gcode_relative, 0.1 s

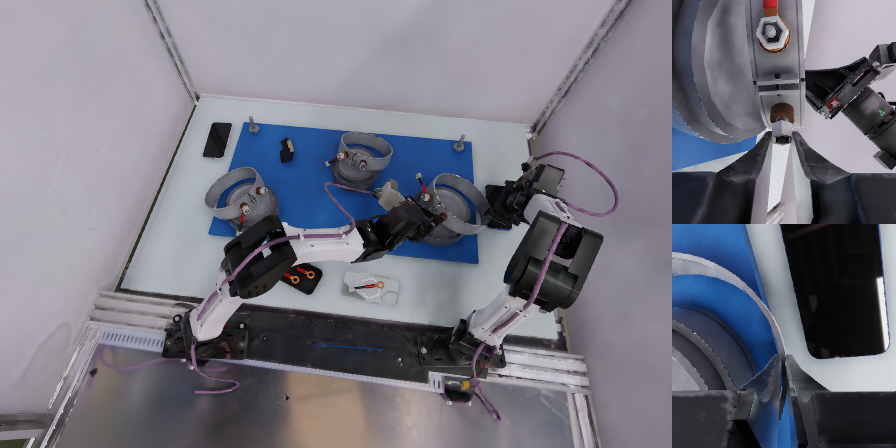R 362 -422 57, 58 6 -81, -34 -89 -31, 5. L 299 -252 122, 67 -62 -41, 13 -44 89, 15. Camera -149 -25 937, 47 3 -88, 3 -100 -1

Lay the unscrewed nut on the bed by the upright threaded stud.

T1 G91 G1 X0.0 Y0.0 Z0.0 A0.0 B0.0 C0.0 S0.0
T2 G91 G1 X-0.3 Y-0.3 Z-0.9 A-3.7 B3.7 C2.1 S0.0
